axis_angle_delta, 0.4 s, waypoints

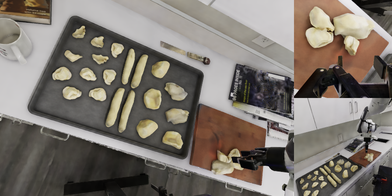R 344 -355 127, 0 22 -98, -24 95 21, 57. Camera 449 200 724, 19 -32 -93, -7 -95 32

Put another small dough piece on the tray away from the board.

position: 0.0 0.1 -3.3; rotation: 0.00 0.67 -0.74 9.4; gripper: 5.6
